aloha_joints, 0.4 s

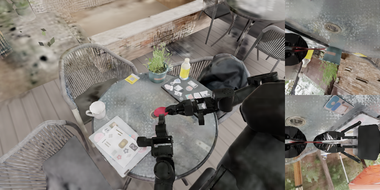R joints -35 -58 71 -128 25 21 2, 435 -9 104, 65 72 -24, 34 0 94, 3. L joints -3 52 -34 -130 143 -7 16, 429 40 106, 65 -72 -24, 35 0 94, 3. Camera 110 482 943, 47 -43 -77, -68 -74 0
[-0.058, 0.904, -0.600, -2.271, 2.498, -0.116, 0.280, 0.03, -0.612, -1.012, 1.232, -2.243, 0.443, 0.368, 0.028, 0.03]

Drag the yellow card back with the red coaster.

[-0.055, 0.904, -0.600, -2.268, 2.496, -0.110, 0.269, 0.30, -0.617, -1.014, 1.232, -2.246, 0.440, 0.371, 0.033, 0.00]
